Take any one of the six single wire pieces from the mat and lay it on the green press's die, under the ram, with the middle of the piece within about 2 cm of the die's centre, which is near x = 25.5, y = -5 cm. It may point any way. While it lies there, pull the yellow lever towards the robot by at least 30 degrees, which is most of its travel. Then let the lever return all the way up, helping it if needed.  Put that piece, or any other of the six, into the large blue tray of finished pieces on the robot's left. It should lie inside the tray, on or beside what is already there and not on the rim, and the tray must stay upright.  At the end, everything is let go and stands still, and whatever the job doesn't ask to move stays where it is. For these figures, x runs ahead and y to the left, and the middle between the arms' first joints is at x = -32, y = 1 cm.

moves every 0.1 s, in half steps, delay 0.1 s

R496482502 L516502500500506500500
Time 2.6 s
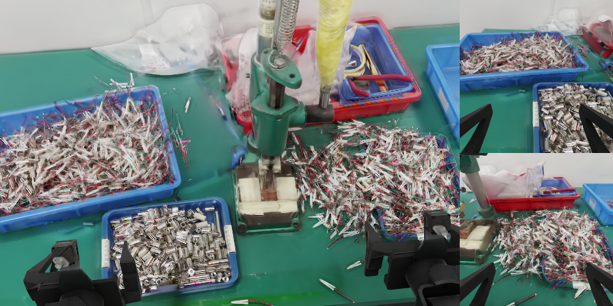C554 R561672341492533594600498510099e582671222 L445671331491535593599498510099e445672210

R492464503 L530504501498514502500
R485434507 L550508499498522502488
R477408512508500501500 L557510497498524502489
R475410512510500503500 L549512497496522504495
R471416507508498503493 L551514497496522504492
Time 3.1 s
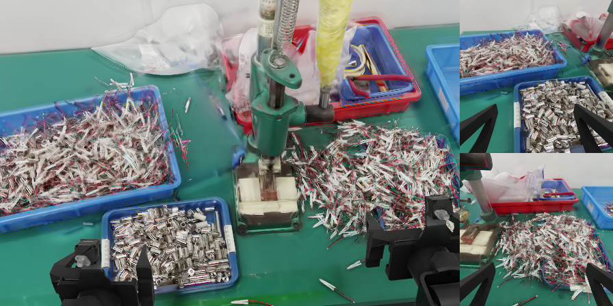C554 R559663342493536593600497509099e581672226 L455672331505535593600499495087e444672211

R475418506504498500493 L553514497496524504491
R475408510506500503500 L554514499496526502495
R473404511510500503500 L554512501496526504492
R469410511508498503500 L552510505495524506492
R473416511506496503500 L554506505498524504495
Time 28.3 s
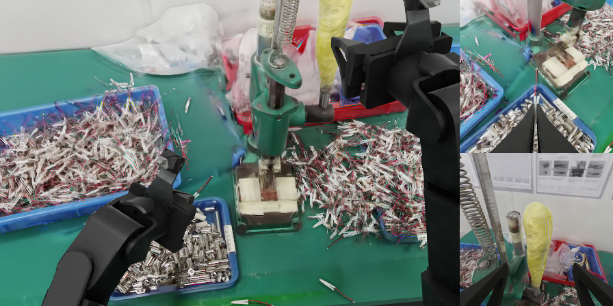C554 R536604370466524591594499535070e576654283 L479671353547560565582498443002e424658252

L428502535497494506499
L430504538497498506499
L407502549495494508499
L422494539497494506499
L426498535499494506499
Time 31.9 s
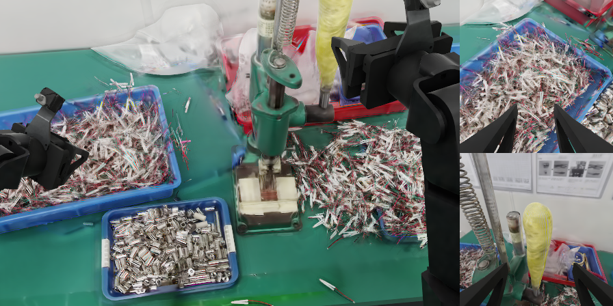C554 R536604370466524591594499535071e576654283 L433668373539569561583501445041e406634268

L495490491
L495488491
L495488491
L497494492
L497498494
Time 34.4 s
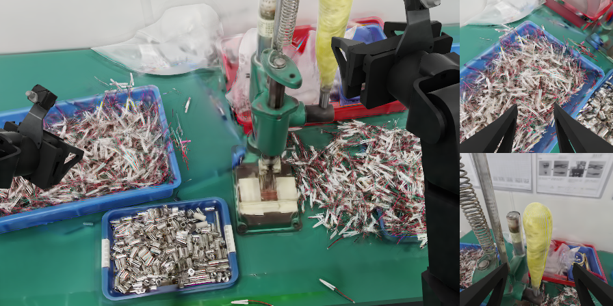C554 R536604370466524591594499535071e576654283 L432664371540569561584500446041e405634266

done
